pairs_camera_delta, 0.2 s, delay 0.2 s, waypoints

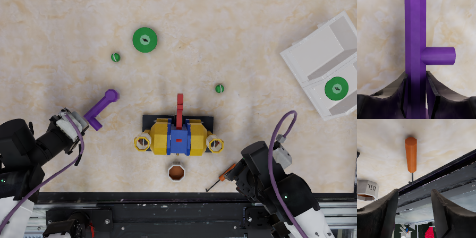R 159 172 737, -14 3 99, 69 72 7, 49. L -270 14 731, 49 -54 68, 69 72 8, 24. Camera 783, 3 11 -99

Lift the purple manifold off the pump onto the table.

R: position x=-5 y=-5 z=+36 rotation rx=+0.8 ry=-0.6 rz=-0.1 grip=-1 | L: position x=+1 y=-5 z=+22 rotation rx=+0.2 ry=+0.1 rz=+0.1 grip=-24
